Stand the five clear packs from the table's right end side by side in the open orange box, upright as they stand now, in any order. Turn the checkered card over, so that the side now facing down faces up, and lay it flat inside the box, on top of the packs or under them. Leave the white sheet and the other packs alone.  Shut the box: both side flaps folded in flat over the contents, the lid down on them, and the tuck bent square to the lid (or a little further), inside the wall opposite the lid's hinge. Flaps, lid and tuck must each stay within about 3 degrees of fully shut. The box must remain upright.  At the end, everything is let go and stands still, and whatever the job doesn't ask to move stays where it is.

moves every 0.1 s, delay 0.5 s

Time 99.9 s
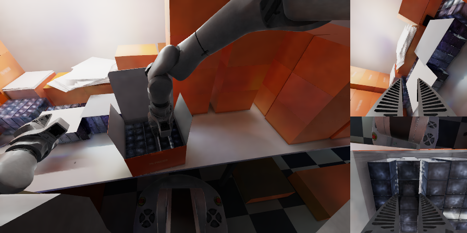C545 R485638357494598519403499475048e559509322 L381600347458534584545588486036e393551198 E500544

R500502502
hold
hold
hold
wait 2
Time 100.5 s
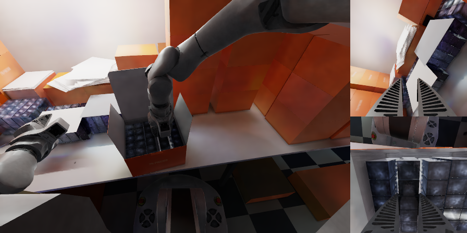C545 R485638357494598519403499475048e559510322 L381600347458534584545588486036e393551199 E500544

R500500500500499500514 L494513501501494505500
R500500500500499500505 L489526503501489511500
R501485499 L484521507501488514500
R500470498 L483512510503489513500
R499466499 L485508509503490510500
R502465501 L487509507502491509500
R504462501 L487511506502491510500
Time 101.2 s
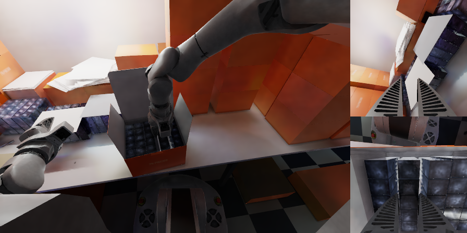C545 R485639358494598519403499475052e559509322 L380606346453533582542590488036e393556203 E500544

R504460501 L487513505502490510500e528537521
R502473500e510491498 L491507504502493506500e523526511
R502473500e511492498 L493512503501494504500
R505468500 L492515503501493507500
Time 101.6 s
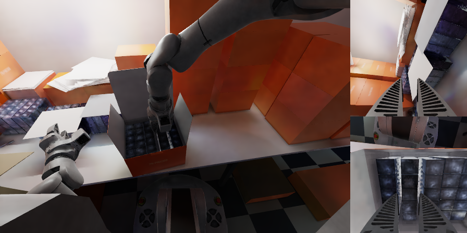C545 R485629358494598519403500474053e561504322 L376615348437524574529596493036e396571218 E500544

R505462501 L492518504501491509500
R503472500 L495511504501494506500e528521512
R505472500 L495511505501495505500e528518509
R508467500 L493518504501494505500
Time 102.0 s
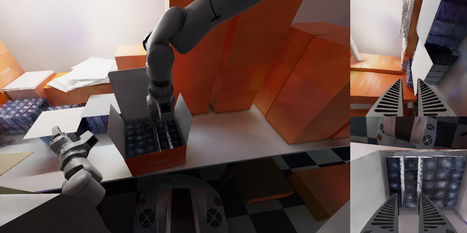C545 R487617358494598520403500475053e565497320 L372620349428515567518598498036e405583226 E500544

R509461502501500500500e515487494 L492520505501494506500
R505473501e511493496 L495511504501496504500
R514481502500500501491 L493514506
R524480503499500501491 L487519508500499501500e513506510
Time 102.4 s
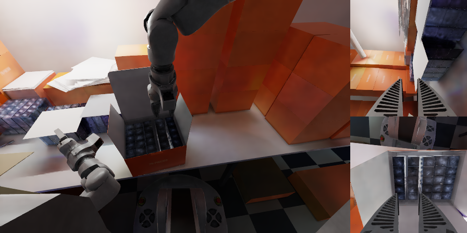C545 R489606359495598519403500475053e568492318 L369626350420507560508600500036e414591232 E500544

R522483504500500500492 L489518507e513506508
R525490506500500500484 L498510505
R531495507500500500486 L501502503
R535496508500500500484
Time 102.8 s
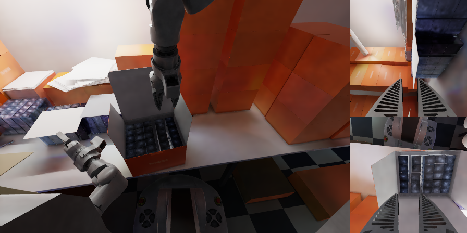C545 R493595360495598520403500475050e573488316 L366632351416500555501600501036e423596237 E500544

R535497507500500500490
R534500507500500500488 L500498501
R533502507500500501493
R523512505500500501492 Le507502499
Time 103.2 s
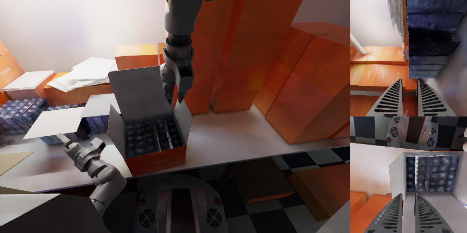C545 R503590362494598520403500475028e581486314 L362637353416500554500600500036e426597239 E500544

R512518502e512516502 Le508503499
R506520499e507517504 L502504499
R502512498 L499501499
R499509499 L499501499
